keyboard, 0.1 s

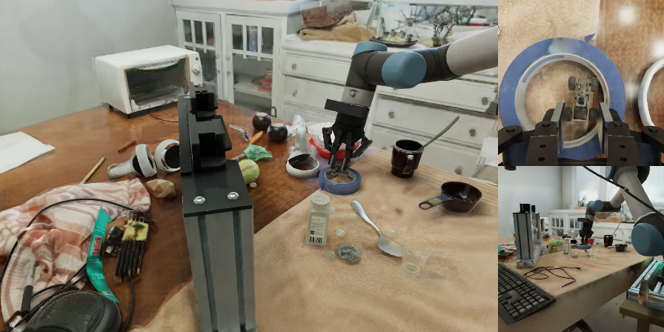R 231 448 775, -22 94 -26, -78 -1 62, 23. Camera 498, -1 51 86, 100 2 0

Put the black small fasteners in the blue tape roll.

> x19
